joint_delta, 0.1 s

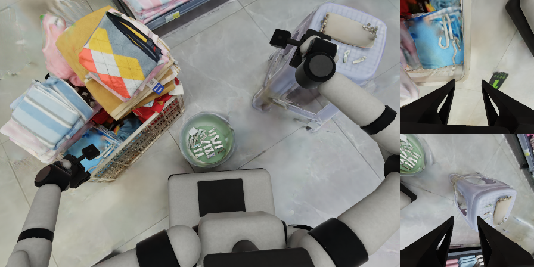R joints -85 55 -61 -109 -4 73 -77, 489 -250 609, 31 -17 -93, 81 -46 36, 44. L joints -72 102 -88 -103 18 26 -57, 214 510 382, -7 0 -100, -76 -65 5, 50. Camera 137 86 1249, 22 -2 -98, -8 -100 0

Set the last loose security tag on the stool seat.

done
